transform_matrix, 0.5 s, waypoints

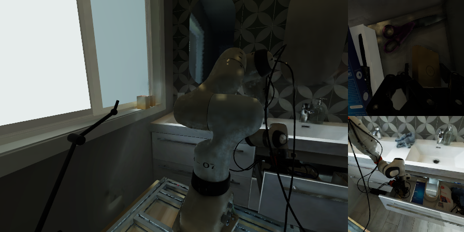R 447 -235 -240, -29 -12 -95, 3 99 -13, 60. Camera -429 -132 324, 83 52 -23, 53 -85 -1
matrix: -0.957 0.026 -0.290 0.447 0.064 0.991 -0.122 -0.235 0.284 -0.135 -0.949 -0.240; gripper: 0.060

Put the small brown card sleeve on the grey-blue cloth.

matrix: -0.959 0.012 -0.283 0.446 0.041 0.994 -0.099 -0.233 0.280 -0.107 -0.954 -0.236; gripper: 0.051
